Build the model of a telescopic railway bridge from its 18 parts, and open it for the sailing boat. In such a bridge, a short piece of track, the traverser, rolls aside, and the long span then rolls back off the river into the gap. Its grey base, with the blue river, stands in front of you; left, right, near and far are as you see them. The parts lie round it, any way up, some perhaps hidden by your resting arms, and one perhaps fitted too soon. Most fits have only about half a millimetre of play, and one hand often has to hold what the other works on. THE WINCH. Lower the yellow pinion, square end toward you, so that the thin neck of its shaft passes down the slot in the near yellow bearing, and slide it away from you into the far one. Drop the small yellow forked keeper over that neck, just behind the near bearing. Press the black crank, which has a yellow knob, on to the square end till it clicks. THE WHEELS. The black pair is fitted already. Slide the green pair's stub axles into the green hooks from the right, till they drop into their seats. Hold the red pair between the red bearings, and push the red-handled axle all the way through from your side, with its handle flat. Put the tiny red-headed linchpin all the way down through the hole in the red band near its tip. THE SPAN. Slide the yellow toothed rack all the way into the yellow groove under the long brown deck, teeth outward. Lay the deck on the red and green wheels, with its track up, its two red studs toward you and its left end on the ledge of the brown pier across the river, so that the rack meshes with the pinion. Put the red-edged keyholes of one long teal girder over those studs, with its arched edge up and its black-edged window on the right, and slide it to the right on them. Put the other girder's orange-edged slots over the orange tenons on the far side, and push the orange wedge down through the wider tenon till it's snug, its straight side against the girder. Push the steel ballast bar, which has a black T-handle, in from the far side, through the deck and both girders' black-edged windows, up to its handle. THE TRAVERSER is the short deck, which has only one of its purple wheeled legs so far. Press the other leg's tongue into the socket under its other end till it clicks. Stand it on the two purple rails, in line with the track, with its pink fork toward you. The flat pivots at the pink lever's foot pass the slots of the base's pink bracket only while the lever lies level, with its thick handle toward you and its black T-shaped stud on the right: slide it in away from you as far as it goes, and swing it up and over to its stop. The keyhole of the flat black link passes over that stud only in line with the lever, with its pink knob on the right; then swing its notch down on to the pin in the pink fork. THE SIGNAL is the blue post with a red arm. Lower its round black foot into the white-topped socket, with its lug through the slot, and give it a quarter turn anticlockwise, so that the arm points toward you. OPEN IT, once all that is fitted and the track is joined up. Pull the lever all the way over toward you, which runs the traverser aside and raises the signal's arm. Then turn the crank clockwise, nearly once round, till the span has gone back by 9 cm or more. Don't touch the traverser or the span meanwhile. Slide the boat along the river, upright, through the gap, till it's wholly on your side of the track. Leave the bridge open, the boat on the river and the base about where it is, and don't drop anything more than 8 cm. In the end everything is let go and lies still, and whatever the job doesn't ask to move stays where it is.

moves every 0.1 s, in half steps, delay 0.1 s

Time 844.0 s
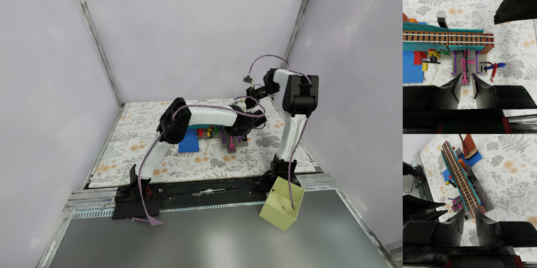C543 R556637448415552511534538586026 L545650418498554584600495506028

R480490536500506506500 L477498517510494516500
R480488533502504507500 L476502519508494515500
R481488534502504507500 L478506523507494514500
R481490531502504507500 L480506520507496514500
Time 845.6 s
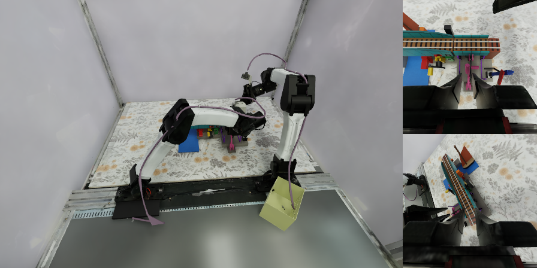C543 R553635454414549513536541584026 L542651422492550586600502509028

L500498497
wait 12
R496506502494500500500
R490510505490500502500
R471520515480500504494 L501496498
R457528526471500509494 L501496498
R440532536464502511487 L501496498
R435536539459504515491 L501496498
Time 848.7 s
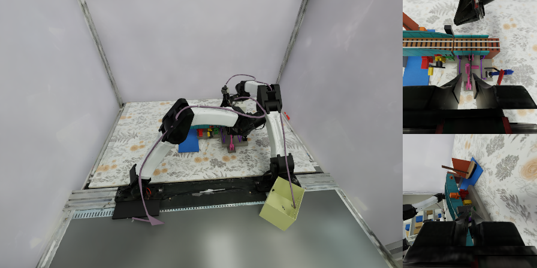C543 R525656466407537490529586543005 L542650421492550586600502508028

R487500491486502504500
R491500489487502502500
R492502488490500502500
R495500488
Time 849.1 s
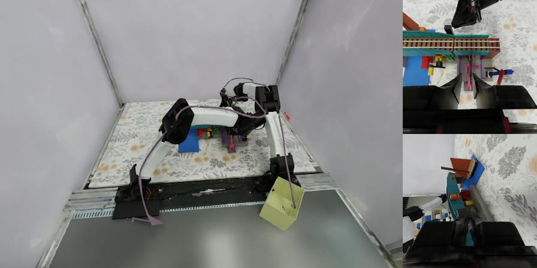C543 R524658465407535488529589536005 L542650421492550586600502508028

R496502486
R499504486
R498494493
R499480502507500504500
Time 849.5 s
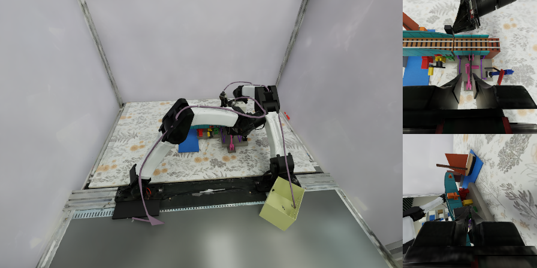C543 R524662462407535486529590532005 L542650421492550586600502508028

R496472505509500502500
R497472503507500504500
R497472503507500504500
R497472503507500504500
R497474503509500502500
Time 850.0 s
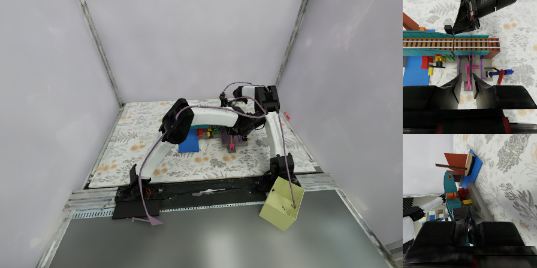C543 R524661462407534486529590533005 L542650421492550586600502508028

R499476502506500502500
R499482502
R500492500
hold
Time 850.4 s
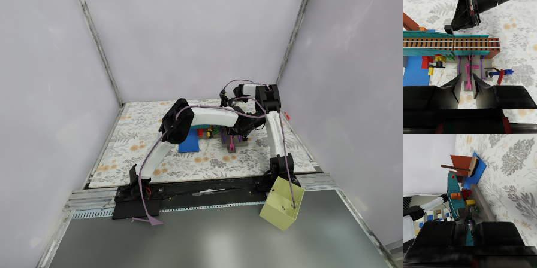C543 R523658463407534487527589536005 L542650421492550586600502508028

R500506500
R500506500
R500506500
R500506500
R500506500
R500506500
R500506500
R500506500
R500506500
R500504500
R500504500
R500504500
R500504500
R500504500
R500504497
R501504493
R501504490
R502504489
R502500489
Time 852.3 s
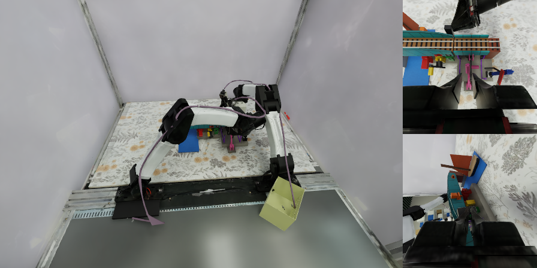C543 R524659461407534486528590534005 L542650421492550586600502508028

R502492491
R501488493
R501482496
R500478497
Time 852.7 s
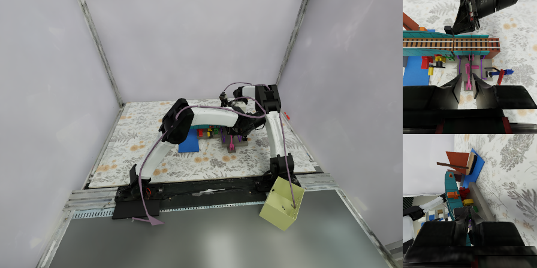C543 R524661461407534486528590533005 L542650421492550586600502508028

R501478496
R501478496
R500478497
R500482497
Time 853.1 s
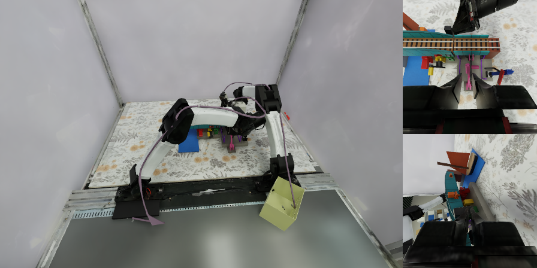C543 R524660461407534487527590535005 L542650421492550586600502508028

R500490497
hold
R501506498
R501508498
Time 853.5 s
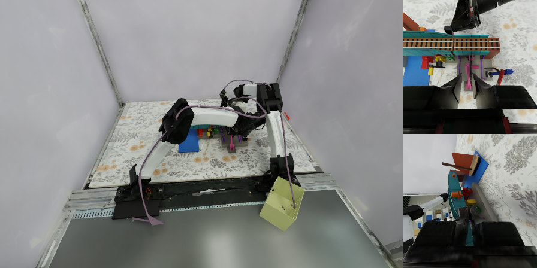C543 R524657461407534487527589537005 L542650421492550586600502508028

R501508498
R501508498
R501508498
R501506498
R501506498
R501506498
R501506498
R501506498
R501506498
R501506498
R501506498
R501506498
R501506498
R501506498
R500506497
R500506494
R501506496
R501506496
R500504494
R500504494
R501504496
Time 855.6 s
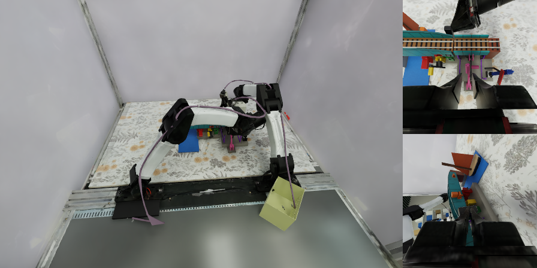C543 R524658461407534488527589536005 L542650421492550586600502508028

R501502496
R500500494
R500500494
R502500501
R503498508
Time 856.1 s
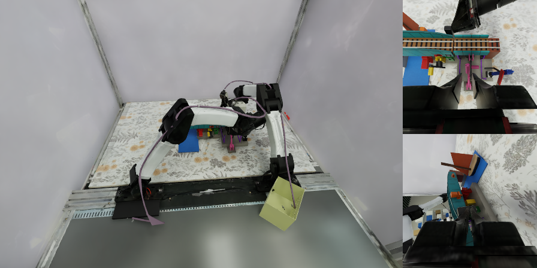C543 R524658461407533488527589536005 L542650421492550586600502508028

R503498515
R502496520500502500500
R502496525
R501490530510502501500
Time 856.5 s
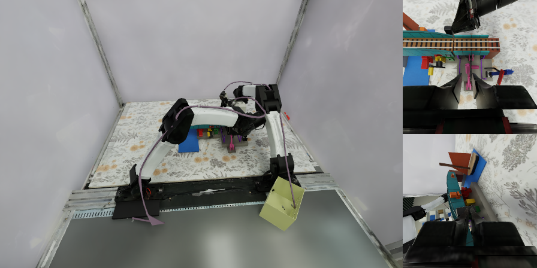C543 R524659461407534486528591532005 L542650421492550586600502508028

R501488535510502501500
R500488540511502502500
R500488537513502500500
R502488531514502502500
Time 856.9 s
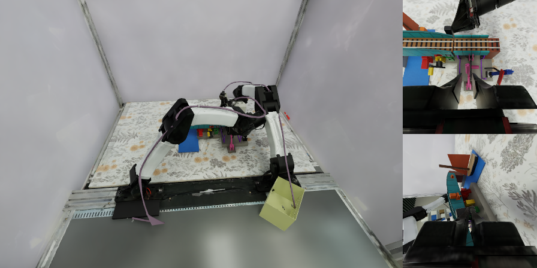C543 R523660462407534486528591530005 L542650421492550586600502508028

R503488527514502502500
R503486527514502502500
R502486528514502502500
R502486528516502503500
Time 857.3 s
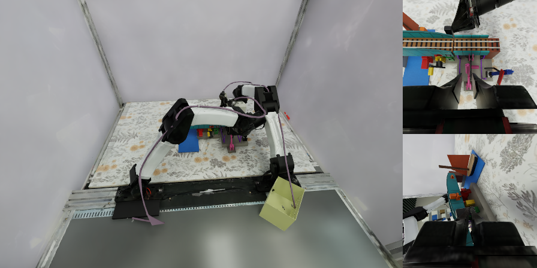C543 R523659463407534485528591530005 L542650421492550586600502508028

R502488525514500502500
R501494517510500501500
R501498511507500501500
R503504503
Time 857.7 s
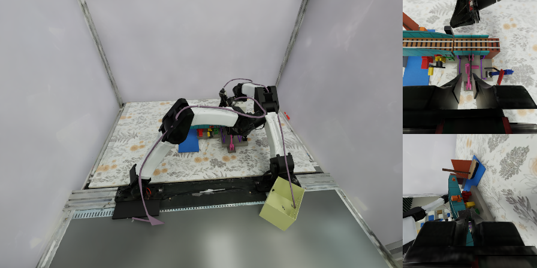C543 R523657465407533487527590534005 L542650421492550586600502508028

R503506500
R503506500
R503506500
R503504500
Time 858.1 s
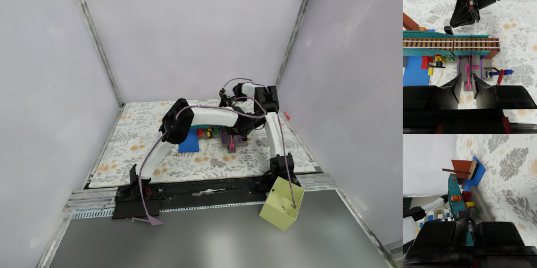C543 R523657465407533487527590535005 L542650421492550586600502508028

R501504498
R501504498
R500504497
hold
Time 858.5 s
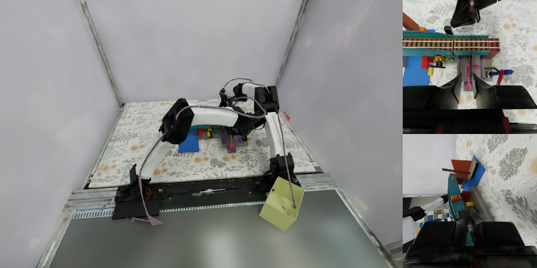C543 R523658465407534487527590535005 L542650421492550586600502508028

hold
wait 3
R506496502507500498500
R512492505513500498500
R532480506525500495500
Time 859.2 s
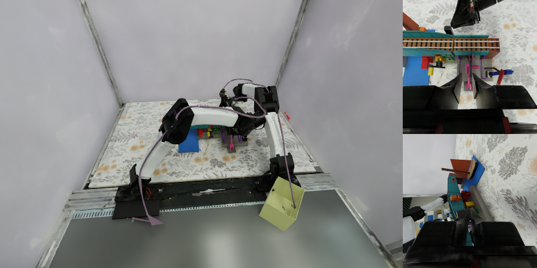C543 R523659465407534487527589535005 L542650421492550586600502508028

R549462508539502491500
R565436498552500489500
R573408492563498488500
R575390483570496489500
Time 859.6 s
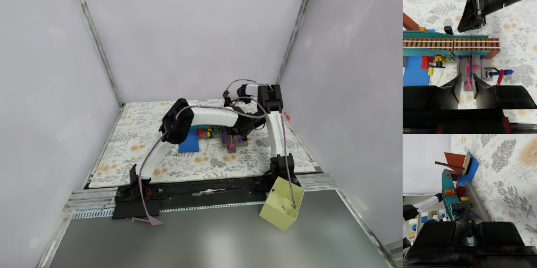C543 R532658464408539492532583545005 L542650421492550586600502508028

R574396472570494486500
R574410463566492485500
R572422462564492484500
R567432465558492484500
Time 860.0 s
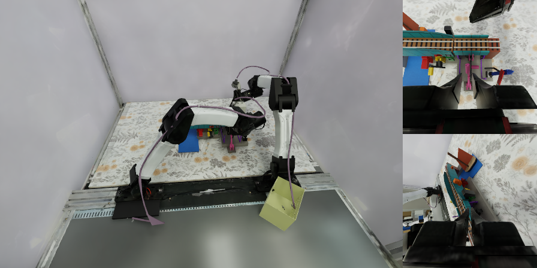C543 R543644459410544504534564569005 L542650421492550586600502508028

R562438464554494483500
R546448474541494485500
R532460478532496488500
R517472486518496492500
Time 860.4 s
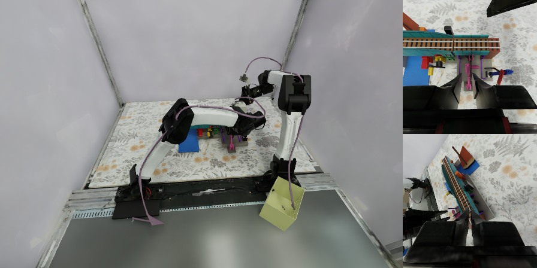C543 R551637456413547512536545582005 L542650421492550586600502508028

R509486487508498494500
R505486491505498497500
R505484491
R503484490
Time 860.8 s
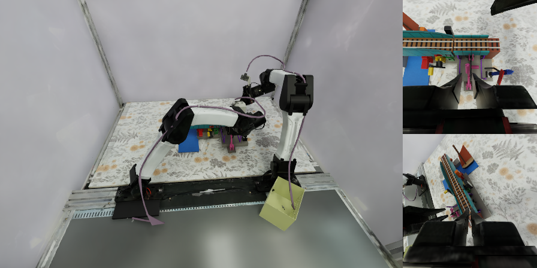C543 R552637455413548513535541584005 L542650421492550586600502508028

R503484490
R502484491
R502486491
R501490496
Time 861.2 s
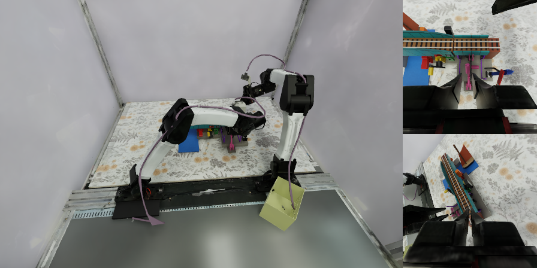C543 R552636454414549513535541584005 L542650421492550586600502508028

R500496497
hold
hold
hold
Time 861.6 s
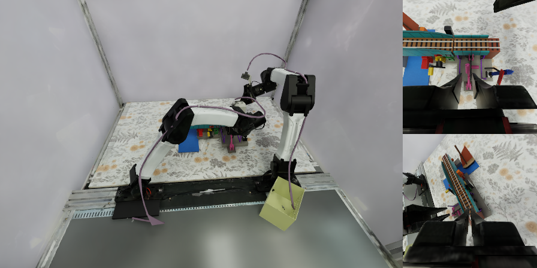C543 R552635454414549513536540584005 L542650421492550586600502508028

L500502503
L499506507
L500508513
L500512518
L499514523
L498518524
L496522526
L496526523
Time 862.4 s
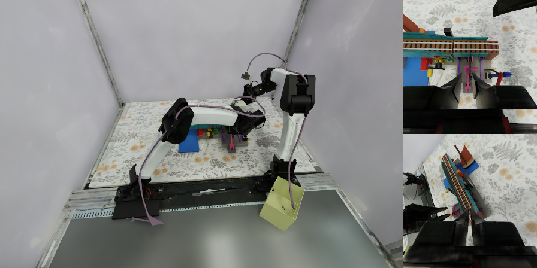C543 R552635454414549513536540584005 L542650424492549587600500509028

L496528517
L497528513495502503500
L496530507495502503500
L495530506495502506500
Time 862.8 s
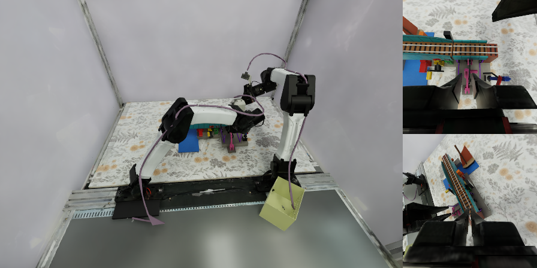C543 R552635454414549513536540584005 L542649425493549587600499509028

L495530506495502506500
L495530506495500506500
L495528506496500505500
L495522503
